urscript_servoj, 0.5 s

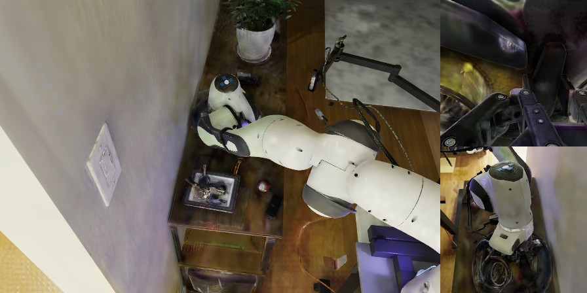R joints -20 81 -41 -54 40 145 28, 610 -594 23, 12 -37 -92, 98 18 6, 28. Camera 489 334 1046, 7 -62 -78, -99 -12 0
servoj([-0.3511, 1.4210, -0.7240, -0.9357, 0.7003, 2.5223, 0.4840])
rq_move(173)

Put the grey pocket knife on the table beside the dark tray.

servoj([-0.3000, 1.3053, -0.7277, -1.0712, 0.7071, 2.5236, 0.4412])
rq_move(255)
